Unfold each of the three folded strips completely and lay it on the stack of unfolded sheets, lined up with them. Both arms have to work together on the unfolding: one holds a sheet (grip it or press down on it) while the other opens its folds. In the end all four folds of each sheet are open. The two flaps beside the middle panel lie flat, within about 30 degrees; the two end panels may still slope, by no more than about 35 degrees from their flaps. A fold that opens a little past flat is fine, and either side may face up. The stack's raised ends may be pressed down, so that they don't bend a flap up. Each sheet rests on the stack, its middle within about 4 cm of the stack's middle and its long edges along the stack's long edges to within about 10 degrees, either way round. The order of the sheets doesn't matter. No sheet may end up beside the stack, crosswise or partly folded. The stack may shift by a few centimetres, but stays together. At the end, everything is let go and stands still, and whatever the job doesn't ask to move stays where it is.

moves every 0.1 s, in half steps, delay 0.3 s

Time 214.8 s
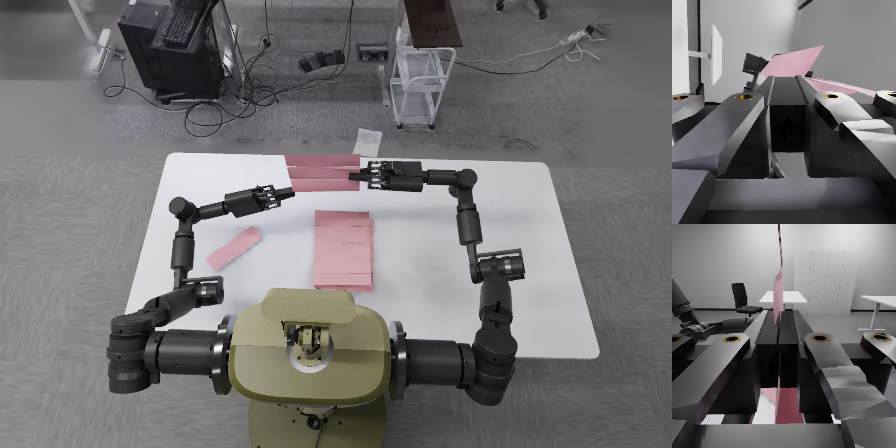C562 R517744417400498503503498600001e609765348 L472768417596474511472407522000e393791338

L503500497464506498500
L501500496466504496500e484510485
L501500496480502498500e485506489
hold
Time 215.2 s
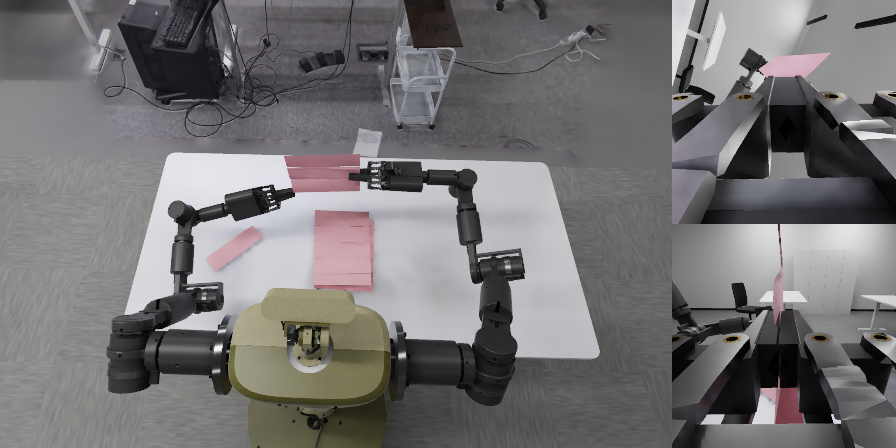C562 R516744417400499503503498600001e609765348 L472768416596476514472416547000e393793335

hold
hold
hold
L489500501
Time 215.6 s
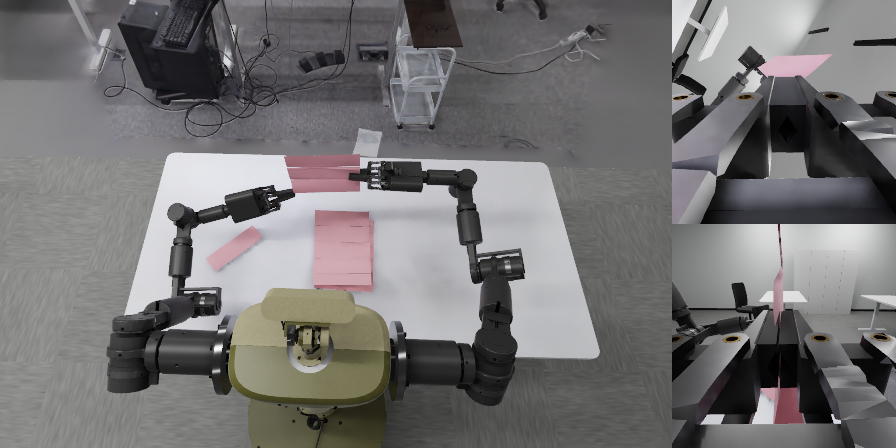C562 R516744417400499503503498600001e609765348 L472768416596477516472421555000e391794333

L477500501
L475500501
L485500502464510495540
L496500499427518488540
L500498500419520486535
L500500500416520486515
